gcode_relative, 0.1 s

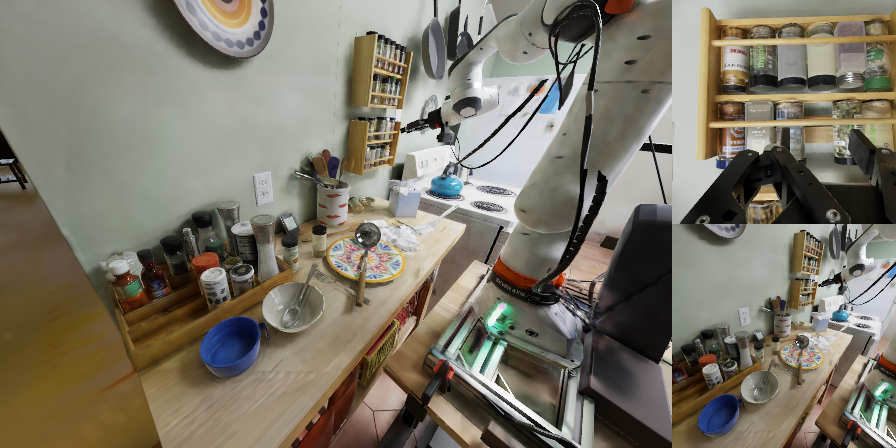R 582 -346 392, 91 9 -40, -8 100 4, 57. Camera 7 633 457, 63 -63 -45, -69 -73 5

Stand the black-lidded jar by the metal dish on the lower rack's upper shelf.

G91 G1 X-4.0 Y11.9 Z-16.6 A-0.3 B5.5 C-1.3 S56.5
